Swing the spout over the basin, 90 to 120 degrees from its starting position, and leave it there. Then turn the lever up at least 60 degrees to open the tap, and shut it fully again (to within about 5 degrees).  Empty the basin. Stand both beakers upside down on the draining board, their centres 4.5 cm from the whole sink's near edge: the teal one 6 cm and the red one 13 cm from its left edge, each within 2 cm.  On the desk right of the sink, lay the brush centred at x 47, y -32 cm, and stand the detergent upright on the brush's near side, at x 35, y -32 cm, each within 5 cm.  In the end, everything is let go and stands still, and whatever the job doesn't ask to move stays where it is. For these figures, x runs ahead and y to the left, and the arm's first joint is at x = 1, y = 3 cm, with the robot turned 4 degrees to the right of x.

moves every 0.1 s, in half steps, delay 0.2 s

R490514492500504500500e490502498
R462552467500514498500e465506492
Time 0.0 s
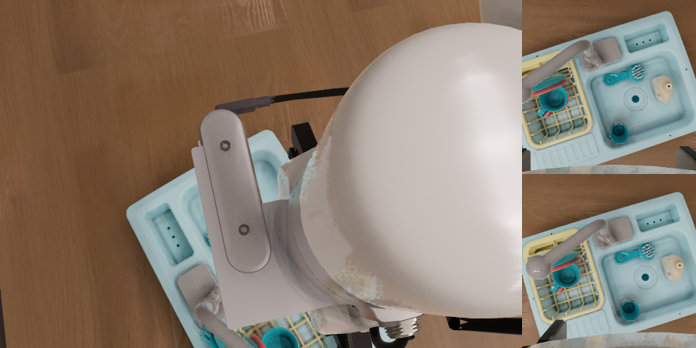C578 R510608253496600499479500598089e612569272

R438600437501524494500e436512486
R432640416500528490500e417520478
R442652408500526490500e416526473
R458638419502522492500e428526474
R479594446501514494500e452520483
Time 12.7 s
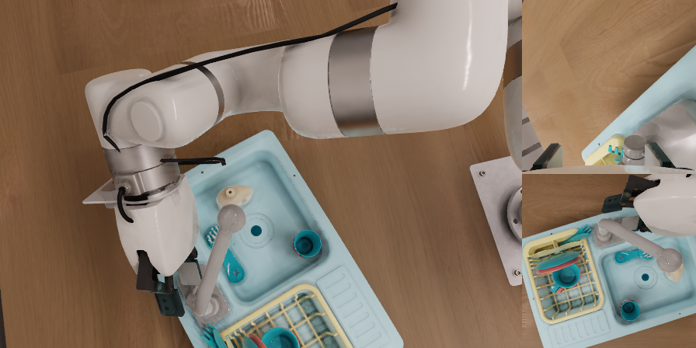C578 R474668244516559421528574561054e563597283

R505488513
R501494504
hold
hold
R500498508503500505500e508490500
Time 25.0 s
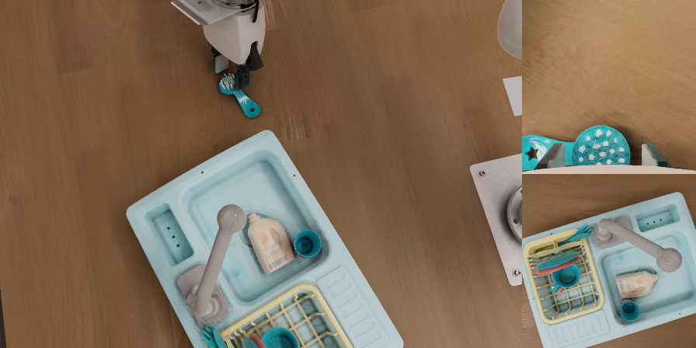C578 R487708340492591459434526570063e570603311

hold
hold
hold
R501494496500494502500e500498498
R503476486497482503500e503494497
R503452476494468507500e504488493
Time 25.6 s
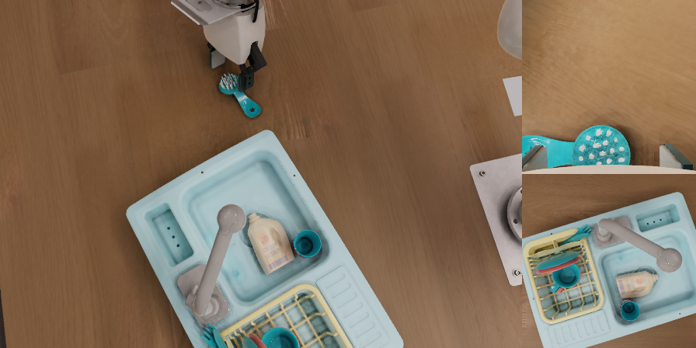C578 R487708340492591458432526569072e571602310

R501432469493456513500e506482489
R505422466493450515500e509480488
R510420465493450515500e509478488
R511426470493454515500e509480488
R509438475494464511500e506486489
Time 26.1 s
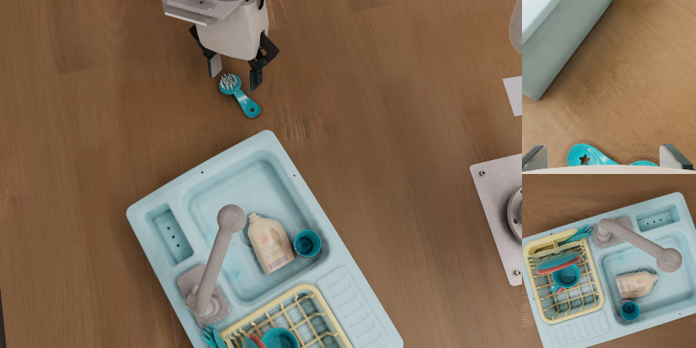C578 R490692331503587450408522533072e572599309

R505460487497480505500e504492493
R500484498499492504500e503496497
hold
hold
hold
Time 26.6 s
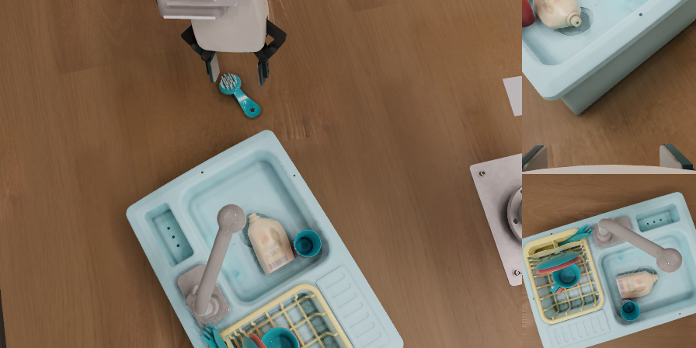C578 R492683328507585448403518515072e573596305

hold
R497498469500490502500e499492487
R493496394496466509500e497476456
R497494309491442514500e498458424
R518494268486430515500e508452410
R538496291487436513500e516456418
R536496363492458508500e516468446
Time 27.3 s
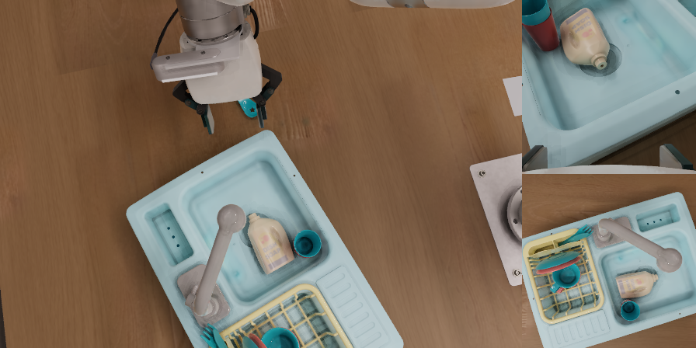C578 R492683295518583447403507477072e573591297

R520498447497484503500e511486478
R506498493
hold
hold
hold
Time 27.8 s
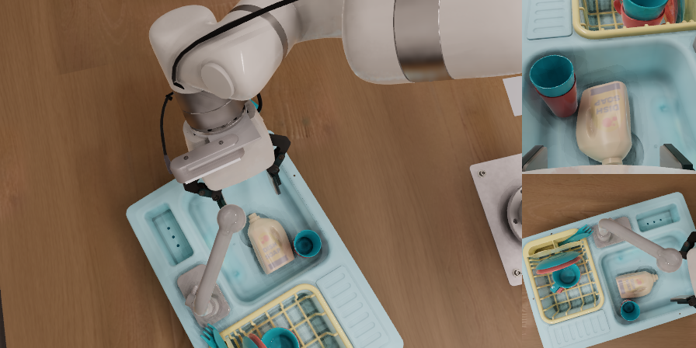C578 R497683278524582448409502460072e575586287

hold
R504522480500496500500e495502493
R519572443498490502500e490506481
R542610413498486502500e484508472
R551594427499488496500e487506475
R532542466499494496500e494504489
R507510495
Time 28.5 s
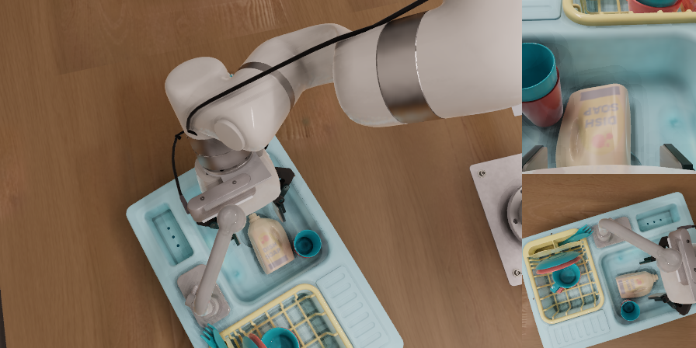C578 R502699265527582450412500453072e573587284

hold
hold
hold
R500500500500500500460
R500500500500500500460
R500500500500500500460
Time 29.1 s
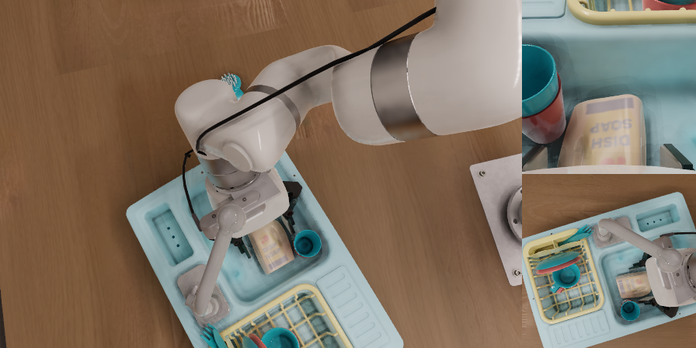C578 R503700264527582450412500452062e572587282

R500500500500500500460
R500500500500500500460
R500500500500500500460
R495490511502502498490e502500502
R489466543508508492490e502500511
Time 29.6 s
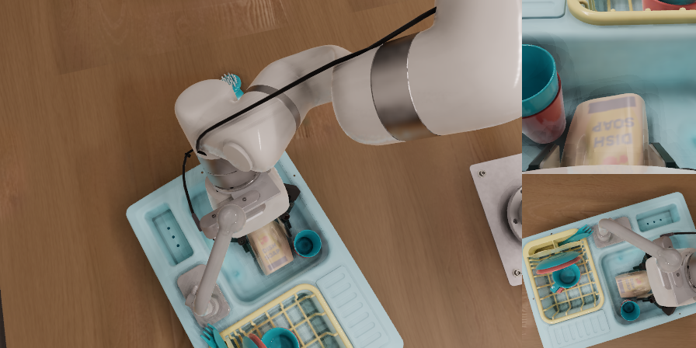C578 R503700264527582450412500452057e573587283

R479432586516516485490e506498520
R477404626525524481490e509498526
R486384657535532479490e512496531
R504372671542538476490e515496534
R522368669542542476490e514496532
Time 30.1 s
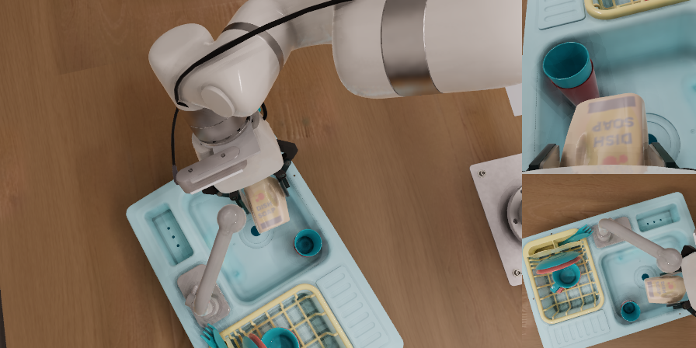C578 R502682289535585460408525471057e574587287

R533378648539540480490e512498527
R536402616532534485490e512498521
R522438568520522492490e507500514
R507476526509508498490e503500505
R499496504
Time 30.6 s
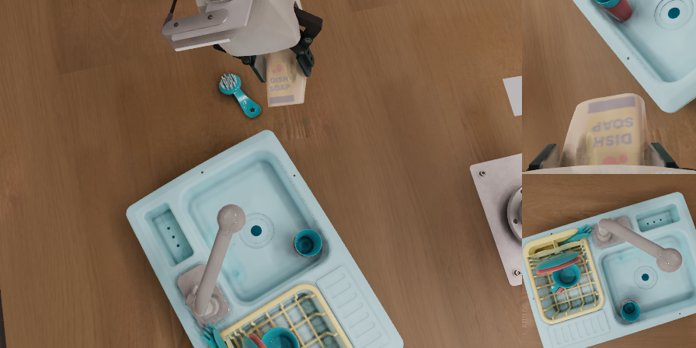C578 R511655322541588475412545513057e577586294

hold
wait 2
R500504500502500498490e498502500
R501514504508506493490e492506498
R504530509513512488490e486510499
R507546514520516484490e482516498
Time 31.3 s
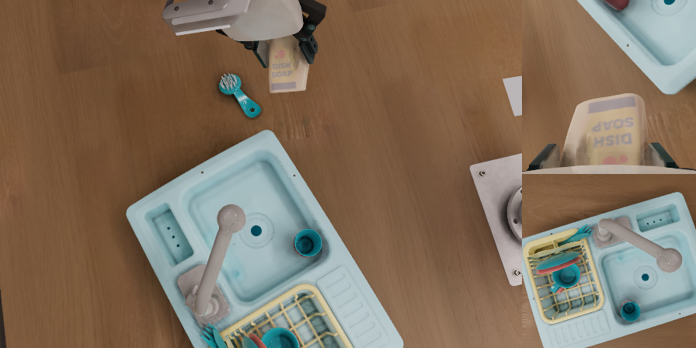C578 R511655323542588477413546516057e576587294

R511558517525518481490e478520497
R512568519529520478490e472524496
R516574522536524475490e470528496
R517576524540524476490e469530493
R519578525544522477490e468532489
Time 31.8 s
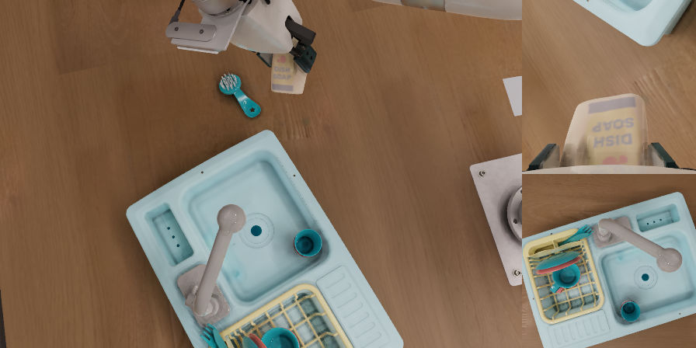C578 R513670329555583491428552547057e571592293

R521576525545520479490e468532489
R521574525547518482490e470534487
R521568525549516484490e470534487
R520562523546512487490e472534486
R518556520541510491490e474532486
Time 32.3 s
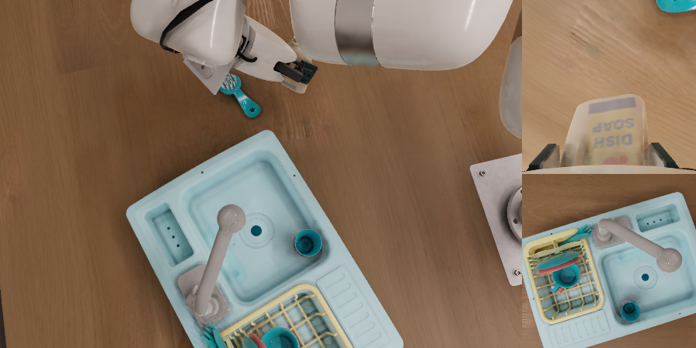C578 R518688337568572515449532580057e563600290

R516550520541508493490e478532487
R512542519534504493490e480528489
R510534512526502495490e484524490
R508524510519502498490e490516492
R505514505511502498490e493510494
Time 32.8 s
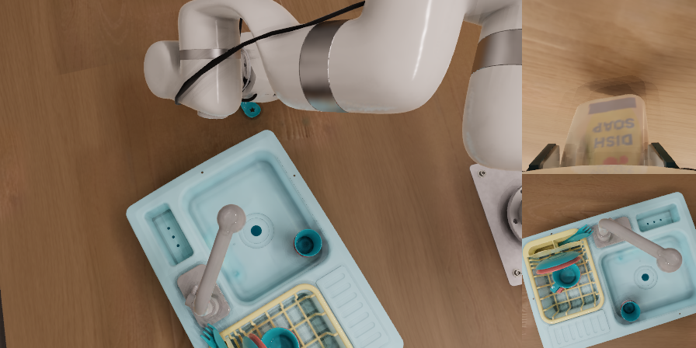C578 R521700342573560534456504590057e558606287

R503506503e496506499
hold
hold
hold
hold
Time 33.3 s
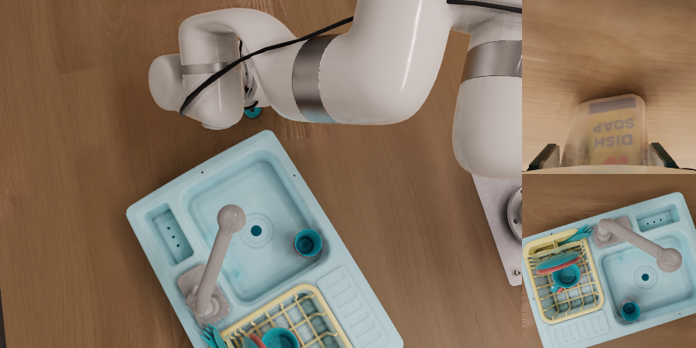C578 R521701343574557536456500590057e557608286

R500500500502500500515
R500498500502500500515
R500498498500500500513
hold
hold
hold
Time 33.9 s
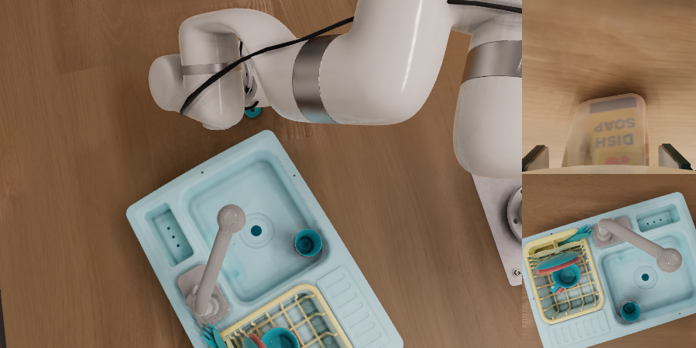C578 R521701343574557536456499590071e558606286

hold
R496492499501500506500e506488499
R487472495502504521500e525456497
R480446489502508535500e548424494
R478428487503510544500e565408492
R485430486503510542500e569416493
R494450490502508527500e550444495
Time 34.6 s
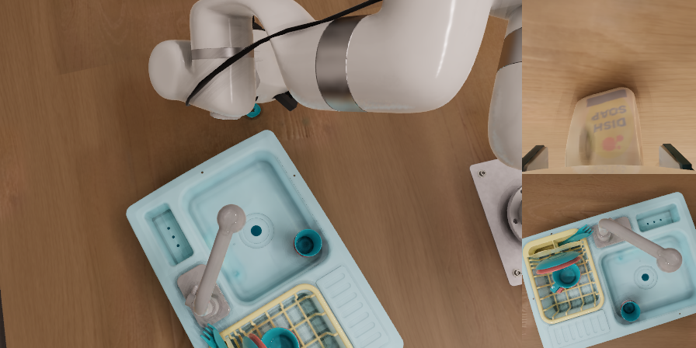C578 R517693341560572534462488592071e564598285

R499478494500504510500e523478497
R502496498
hold
hold
hold
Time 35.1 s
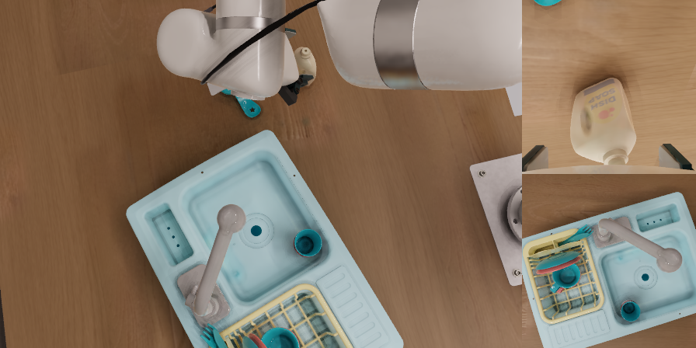C578 R517687340553578533468483593071e573587284

hold
R496498489497498503500e507494497
R489492459495498513500e523478491
R482482416491500525500e547458480
R478472376484498533500e573442473
R482462349481498541500e599436470
R494452329478500544500e619436471
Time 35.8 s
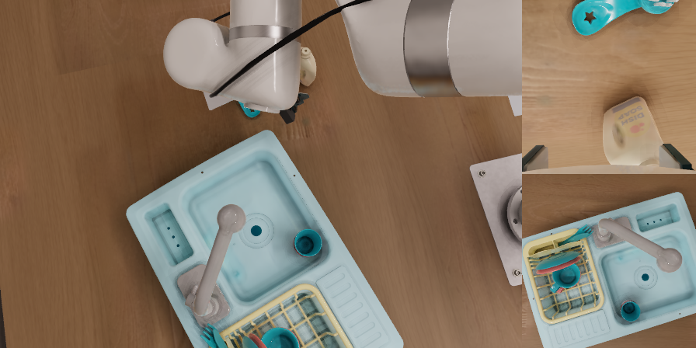C578 R513685324538588527471484594071e582581281

R510448322478500544500e634444476
R525446329478502544500e643456482
R540452345479502540500e642472488
R549460369480502535500e632486496
R549468398484502527500e612496502
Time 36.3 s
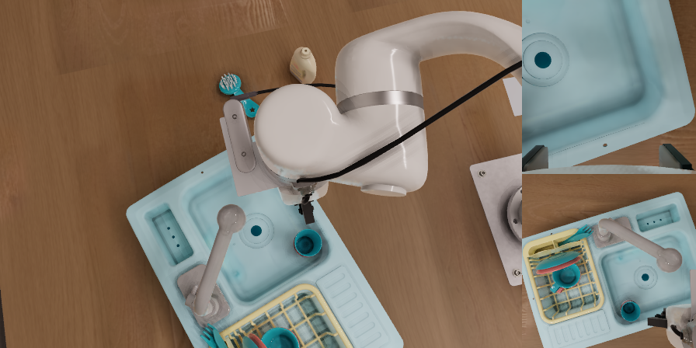C578 R514673280499600506480494598071e611569276

R540478429487504520500e585504504
R525488458493502513500e553504503
R514496485e522502501
R505500497
hold
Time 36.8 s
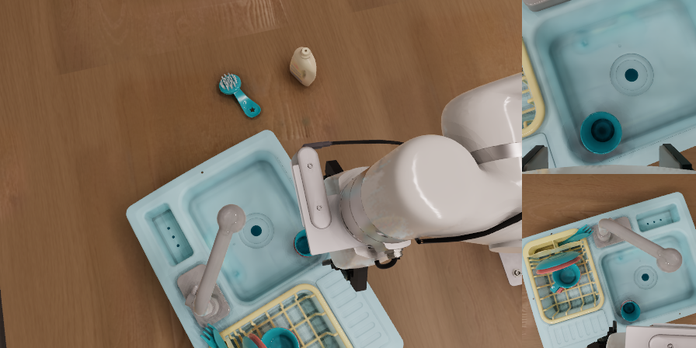C578 R522669264483599497483500598071e629568276

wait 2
R490522498e476498497
R469572493e426496492
R463614492e388498490
R481606494501500494500e402504491
R500556498501500494500e452504496
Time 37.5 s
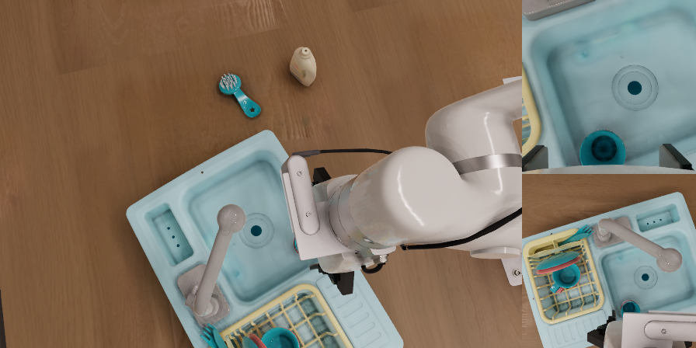C578 R516680263480598497483500598071e623568275

R504516501
hold
hold
hold
hold
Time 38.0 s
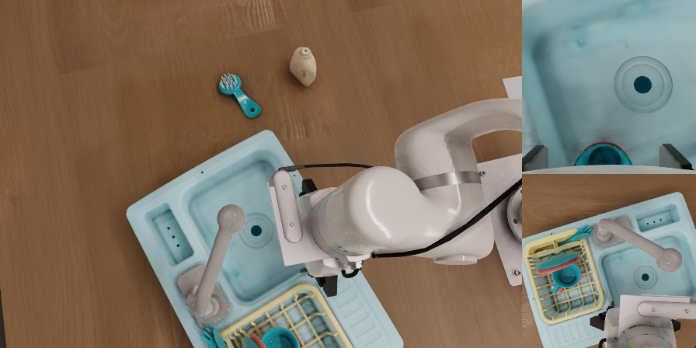C578 R516687262483598497483500599071e614568274

R500500500500500500460
R500500500500500500460
R500500500500500500460
R500500500500500500460
R500500500500500500460
R500500500500500500460
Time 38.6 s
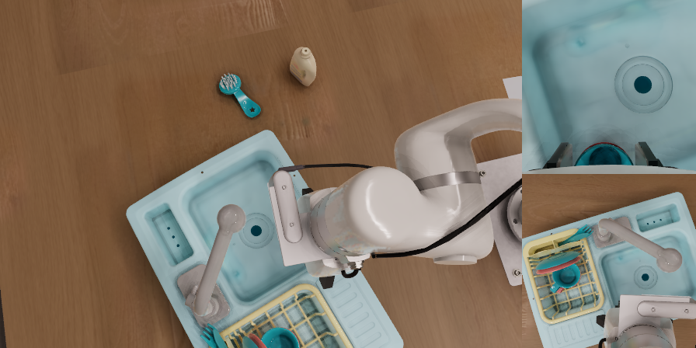C578 R516687262483598497483500599041e614568274

R500490500500500500460
R500482500
R496472499
R496470499
R496468499
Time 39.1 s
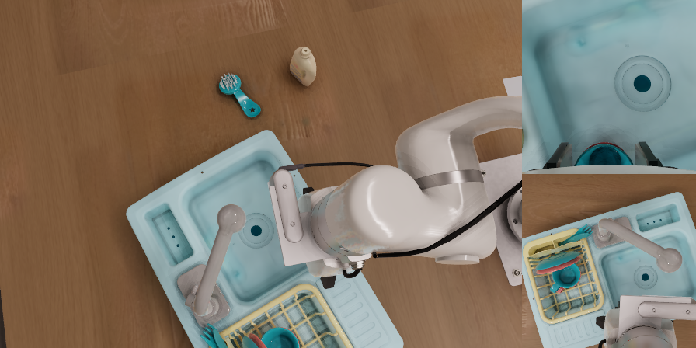C578 R516684262484599497483500598041e616568274

R498468500
R496468499
R496468499
R498468498
R499468496
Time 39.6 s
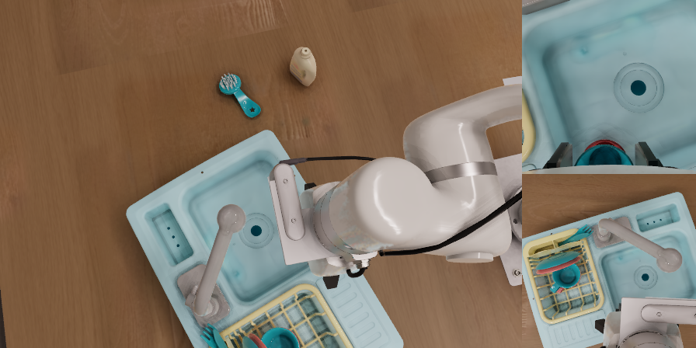C578 R516677262484599497483500598041e620568275

R500468492
R502470490
R505472487
R505472485
R502482490
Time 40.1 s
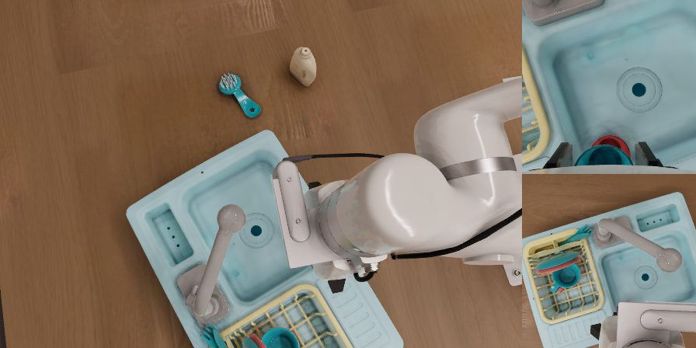C578 R517670261484599497483500599041e624568275

R499492496
hold
hold
R507502485e502500500
R526510448e509500504
R549520406e514502509
